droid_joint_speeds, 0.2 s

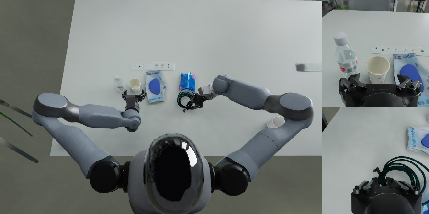R joints -142 -40 78 95 41 1 -45, 390 -138 55, -15 47 -87, 95 30 0, 22. L joints 149 42 -76 -125 -105 -26 -67, 482 187 101, 77 6 -63, 7 -100 -1, 94. Camera 28 31 1227, 30 0 -96, 1 -100 1

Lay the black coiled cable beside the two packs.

[0.01, 0.00, 0.01, 0.01, 0.00, -0.01, -0.01, 1.00, 0.00, 0.00, 0.00, 0.00, 0.00, 0.00, 0.00, 0.09]
